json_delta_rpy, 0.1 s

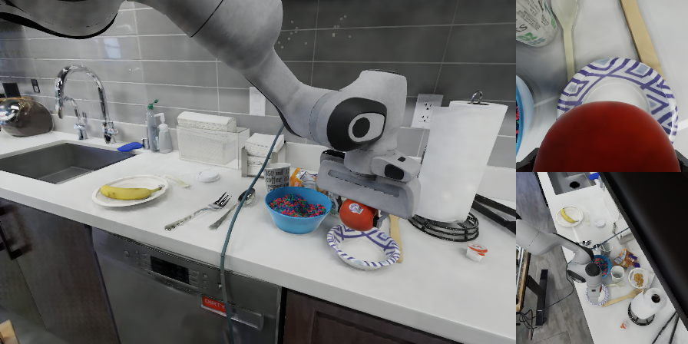R 647 -233 105, 1 0 -100, -8 -100 0, 67. Camera 137 -371 400, 72 58 -38, 64 -77 1

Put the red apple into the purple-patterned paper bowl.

{"arm": {"position": {"x": 0.8, "y": -1.7, "z": -1.1}, "grip": 0.76}}
